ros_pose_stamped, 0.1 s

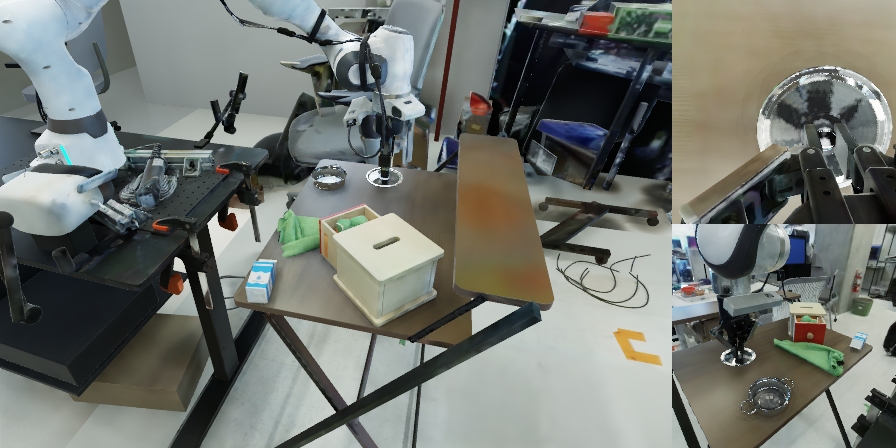R 678 274 63, -1 1 -100, -14 99 1, 17. Camera 865 -683 574, -26 77 -58, 95 32 0
pose: {position: {x: 0.6776, y: 0.2744, z: 0.0633}, orientation: {x: 0.072, y: -0.997, z: -0.005, w: 0.004}}
gripper: {position: 0.0166}

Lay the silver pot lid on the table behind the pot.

pose: {position: {x: 0.6947, y: 0.2773, z: 0.0405}, orientation: {x: 0.071, y: -0.997, z: -0.001, w: 0.002}}
gripper: {position: 0.0000}
